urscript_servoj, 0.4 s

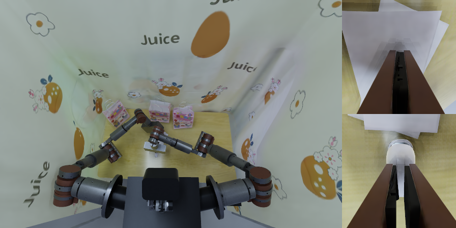R joints -49 113 39 -67 21 107 81, 250 72 58, 0 0 -100, -17 -99 0, 5. L joints -116 -93 129 -86 -45 92 -48, 385 58 24, -28 -46 -84, -11 -86 50, 0. Camera 1 -24 1309, 40 0 -92, 1 -100 1
servoj([-0.8518, 1.9765, 0.6833, -1.1705, 0.3597, 1.8737, 1.4158]) # right
rq_move(239) # right
servoj([-2.0225, -1.6234, 2.2495, -1.4928, -0.7866, 1.6048, -0.8381]) # left
rq_move(255) # left

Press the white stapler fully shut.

servoj([-0.8408, 1.9645, 0.6611, -1.1317, 0.3910, 1.8319, 1.4191]) # right
rq_move(240) # right
